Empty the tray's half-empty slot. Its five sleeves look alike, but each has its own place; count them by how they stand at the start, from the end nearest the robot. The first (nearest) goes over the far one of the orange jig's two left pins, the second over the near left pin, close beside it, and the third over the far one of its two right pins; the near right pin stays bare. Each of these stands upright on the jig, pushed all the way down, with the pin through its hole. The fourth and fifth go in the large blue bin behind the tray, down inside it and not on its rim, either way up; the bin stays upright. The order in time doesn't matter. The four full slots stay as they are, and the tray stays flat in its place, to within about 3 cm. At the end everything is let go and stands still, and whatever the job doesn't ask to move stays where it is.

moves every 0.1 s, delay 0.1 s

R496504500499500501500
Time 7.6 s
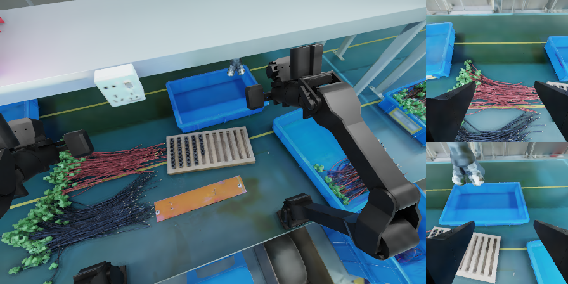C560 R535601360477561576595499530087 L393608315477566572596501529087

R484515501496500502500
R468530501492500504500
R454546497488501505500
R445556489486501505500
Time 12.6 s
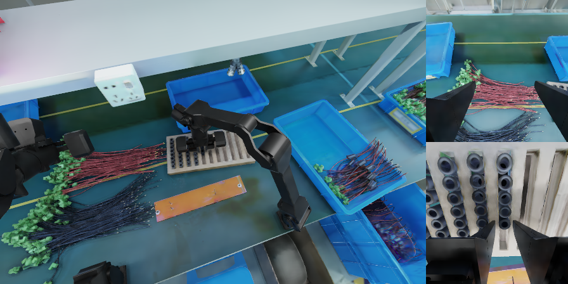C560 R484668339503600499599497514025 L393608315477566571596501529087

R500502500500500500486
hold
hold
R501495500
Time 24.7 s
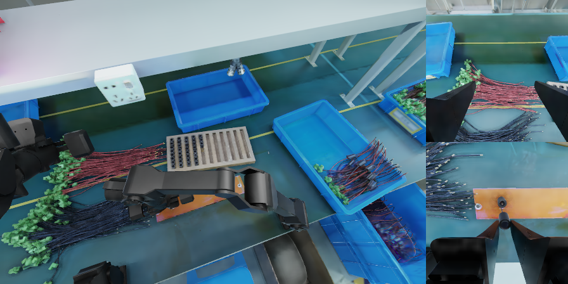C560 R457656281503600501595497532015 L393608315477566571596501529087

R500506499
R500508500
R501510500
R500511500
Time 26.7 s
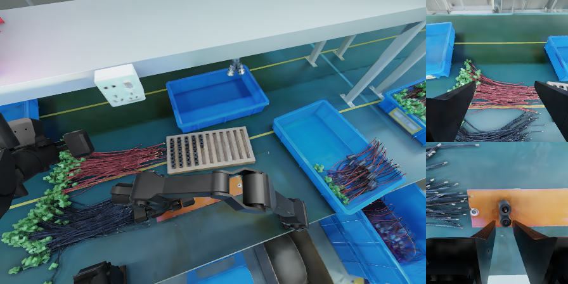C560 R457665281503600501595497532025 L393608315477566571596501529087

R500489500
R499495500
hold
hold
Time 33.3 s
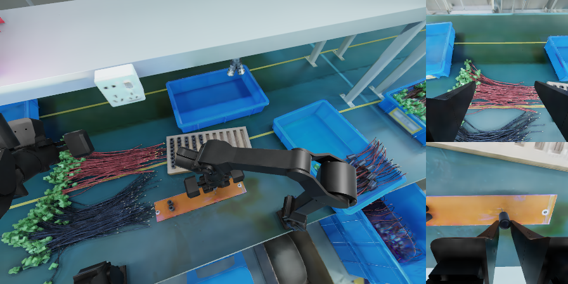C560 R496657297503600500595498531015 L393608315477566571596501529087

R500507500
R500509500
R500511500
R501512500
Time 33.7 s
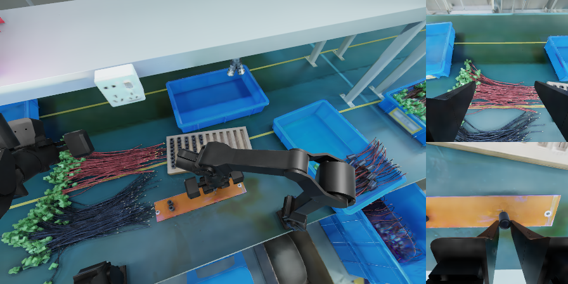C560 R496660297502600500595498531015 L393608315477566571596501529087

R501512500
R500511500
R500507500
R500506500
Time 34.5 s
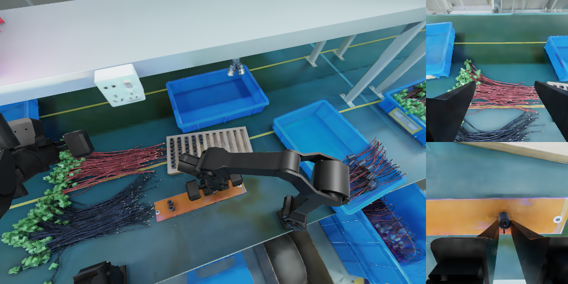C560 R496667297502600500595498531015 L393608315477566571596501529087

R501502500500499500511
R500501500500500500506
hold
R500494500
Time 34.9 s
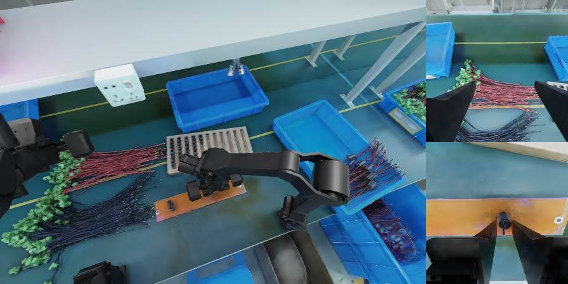C560 R496667297502600500595498532024 L393608315477566571596501529087

R500488500
R500484501
R500484500
R499489500
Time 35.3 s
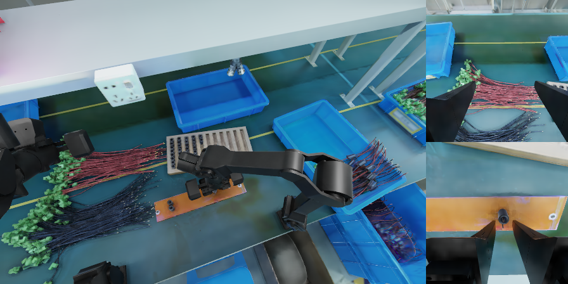C560 R496663297503600500595498532025 L393608315477566571596501529087

R499496500
hold
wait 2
R494500510502501501500
R479500537507503504500
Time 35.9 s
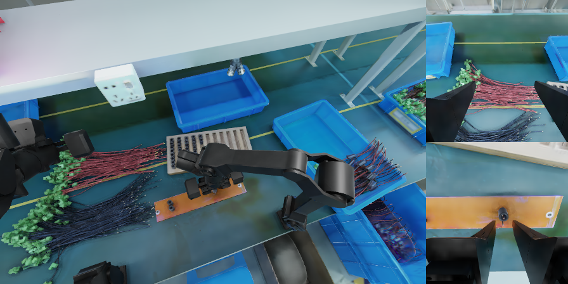C560 R496661298502600500595498531025 L393608315477566571596501529087

R465501572513506506500
R461502599518508506500
R470503608520510505500
R483503598518509503500
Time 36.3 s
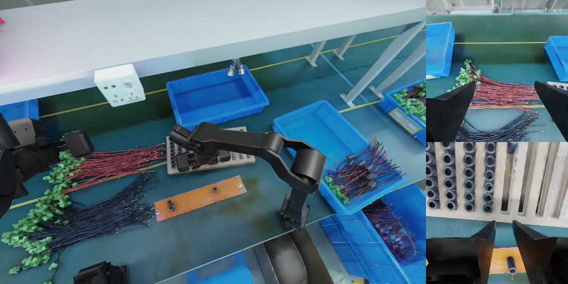C560 R484662328497598519597499523025 L393608315477566571596501529087

R493502566512506501500
R498501528505503500500
R499501504
hold
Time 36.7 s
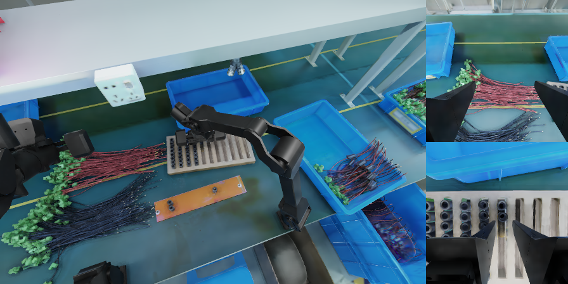C560 R482664350498595533599497516025 L393608315477566571596501529087

hold
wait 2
R500503502
R500506504
R500509504
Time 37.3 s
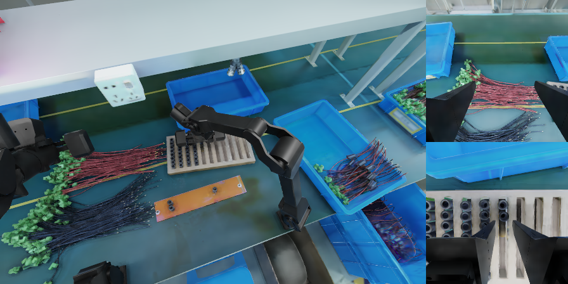C560 R482664350498594533599497515025 L393608315477566571596501529087

R499509503
R499507502
R500506502
R500504501
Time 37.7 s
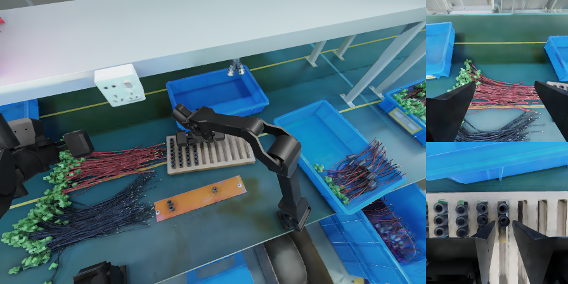C560 R482667352498594533599497515025 L393608315477566571596501529087

R500504500
R500502500500499500486
R500501500499499500486
hold
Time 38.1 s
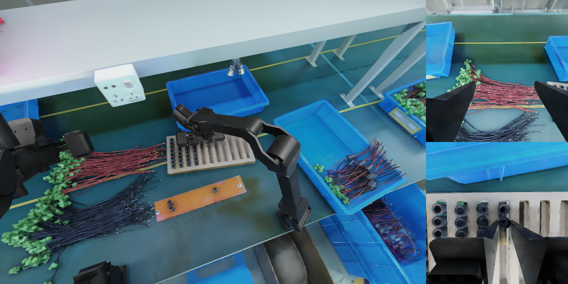C560 R482668352497594533599498516015 L393608315477566571596501529087

hold
R500495500
R500489500
R500485500500500500507
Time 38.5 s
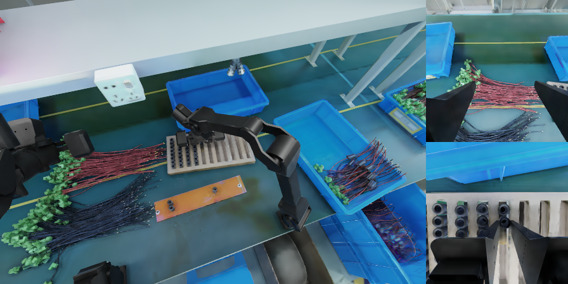C560 R482667352497595532599497516015 L393608315477566571596501529087

R500483500
R499484500
R499486500
R499485501504500502500
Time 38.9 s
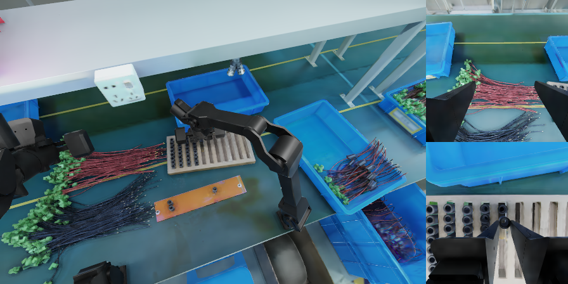C560 R482662352498595532599497516015 L393608315477566571596501529087

R499484501507500503500
R500484501508500503500
R500486501507500503500
R500485501507500504500
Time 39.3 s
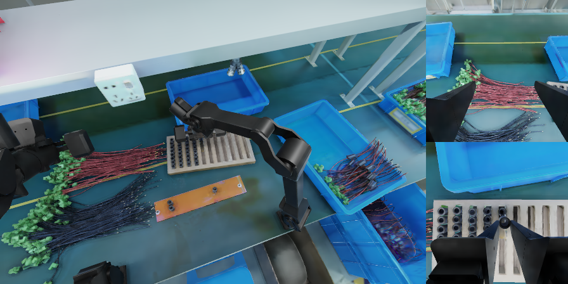C560 R482656352495592540599499516015 L393608315477566571596501529087

R499484501508500504500
R499484501508501504500
R500485500507501503500
R500491500504500502500
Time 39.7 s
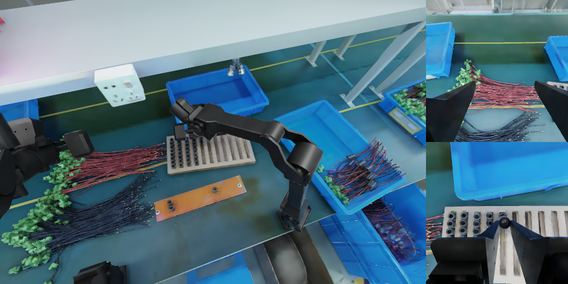C560 R481650353491586550599501516015 L393608315477566571596501529087

R500497500
hold
hold
hold
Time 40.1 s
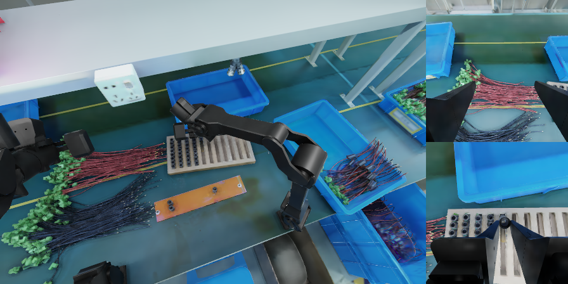C560 R482648353490585552599502516015 L393608315477566571596501529087

hold
R498497506500499500500
R497494523500496499500
R497491543501493498500
R500489557502491498500
R504489560503490498500
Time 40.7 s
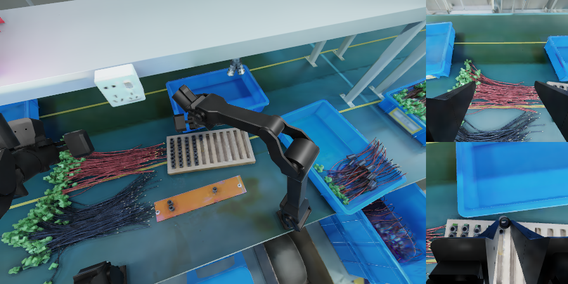C560 R481646364488585551598501522015 L393608315477566571596501529087

R506490553503491498500
R507495535503494499500
R502498514501497500500
R500501503
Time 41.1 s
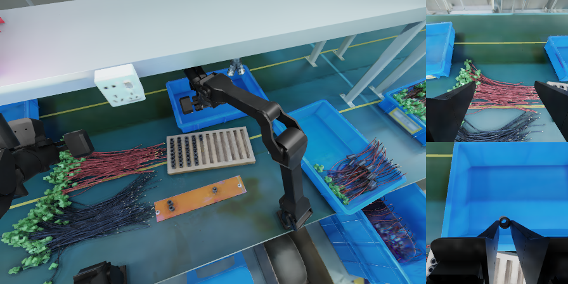C560 R484643382484583553595498532015 L393608315477566571596501529087

hold
hold
hold
R499506500498500499500
R500512500496500498500
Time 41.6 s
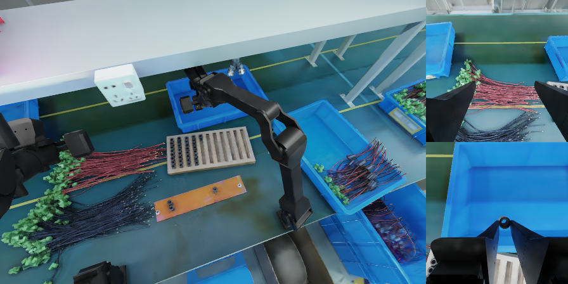C560 R484644382484584552595498532015 L393608315477566571596501529087

R500515500495500498500
R500516501495500498500
R499515501495500498500
R499515501495500498500
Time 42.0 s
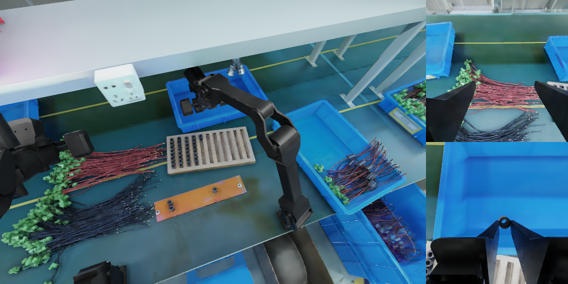C560 R484649382486587547594498533015 L393608315477566571596501529087

R500515501495500498500
R500509501497500499500
R500509501497500499500
R500512501496500499500
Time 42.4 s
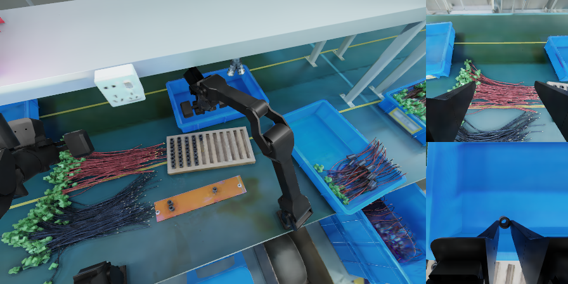C560 R484654383488590541594498533015 L393608315477566571596501529087

R500515501495500498500
R500515501495500498500
R500514501495500498500
R500513500496500499500
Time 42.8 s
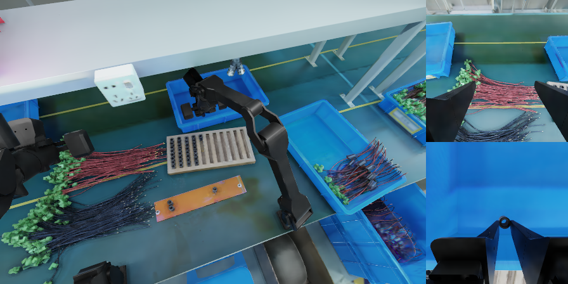C560 R484660383490593536594498533015 L393608315477566571596501529087

R500511500496500499500
R500511500497500499500
R500507501498500499500
R500506500
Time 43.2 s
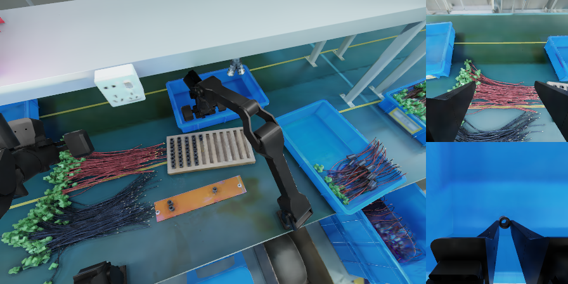C560 R484664383491595531594498533015 L393608315477566571596501529087

R499506500
R500506499
R500504500
R500504500
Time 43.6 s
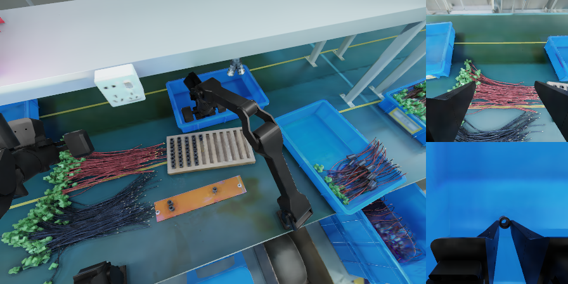C560 R484666383491595531594498533015 L393608315477566571596501529087

R500504500499500500514
R501503499499500500512
R500502499500500500507
R500502499
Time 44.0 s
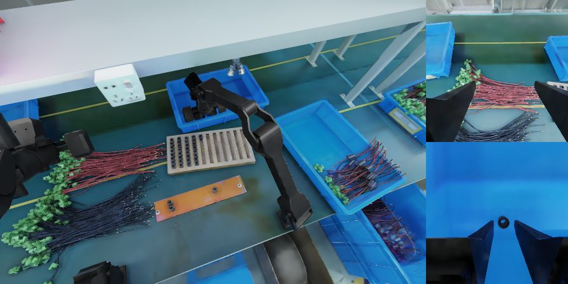C560 R483667384490595531594499533026 L393608315477566571596501529087

R502497497
R502492495
R502488495
R501486496
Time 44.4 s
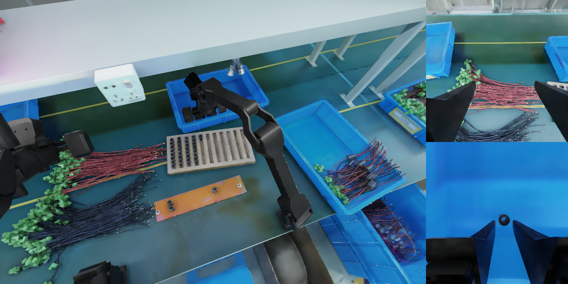C560 R484665382491595530594499533026 L393608315477566571596501529087

R500491498
R500496500
hold
hold
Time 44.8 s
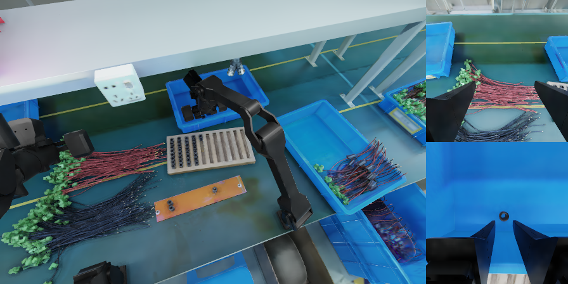C560 R484663381491595530594499533026 L393608315477566571596501529087

hold
R500497499501500500500
R500487496505500501500
R500476491509500503500
R502467486513500504500
R505464482515500505500
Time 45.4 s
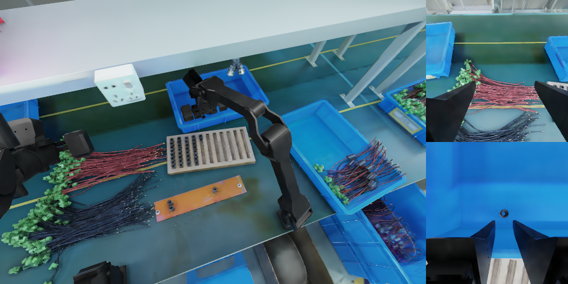C560 R484656379489592538594498533026 L393608315477566571596501529087

R507465479515500506500
R509470479514500506500
R509478482511500505500
R507487488507500503500
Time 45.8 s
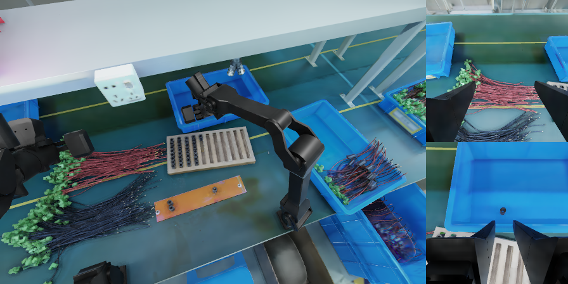C560 R486643371482581556594498533026 L393608315477566571596501529087

R503495495
hold
hold
hold
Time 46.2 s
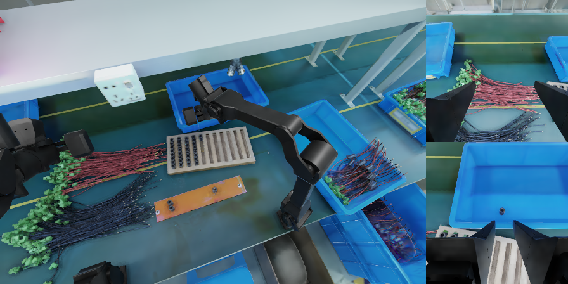C560 R488640369481578559594498533026 L393608315477566571596501529087

hold
R497507497496501500500
R491526487489505499500
R485547475481509496500
R484557466477512494500
R488551466479512493500
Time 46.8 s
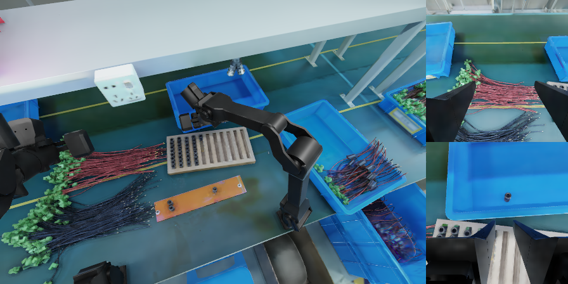C560 R484652363488588546597500525026 L393608315477566571596501529087

R493534475487509494500
R497514490495504497500
R499502499
hold
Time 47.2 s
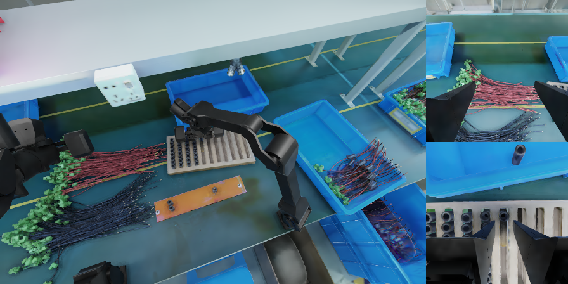C560 R481664355498595532599497514026 L393608315477566571596501529087

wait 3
R500502501
R499505501
R499507503
R500508503
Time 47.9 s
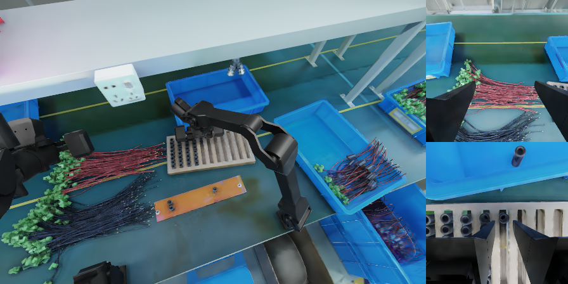C560 R481665356498595533599497515026 L393608315477566571596501529087

R500508502
R499506502
R500504501
R500503501
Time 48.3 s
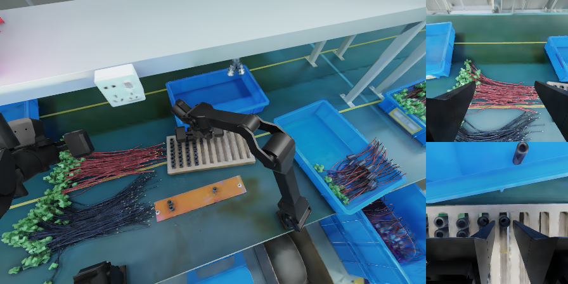C560 R481668357498595533599497514026 L393608315477566571596501529087

R500501500500500500485
R500500500500500500485
hold
hold
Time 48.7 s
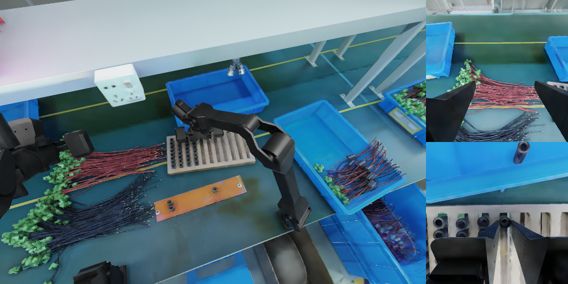C560 R481668357498595533599497515014 L393608315477566571596501529087

R500494500
R500488500
R499485500500500501507
R500485500
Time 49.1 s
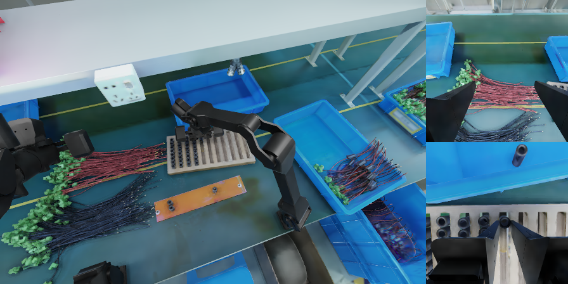C560 R481666357498595532599497515014 L393608315477566571596501529087

R500485501
R500486500
R499486500503500501500
R499485500506500502500
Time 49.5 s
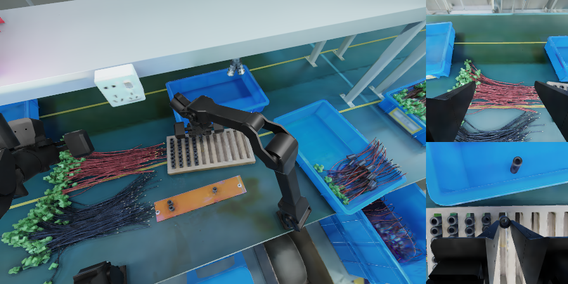C560 R481660357497594533599498514014 L393608315477566571596501529087

R500483501507500503500
R500484501507500503500
R500489501505500502500
R500489500505500502500
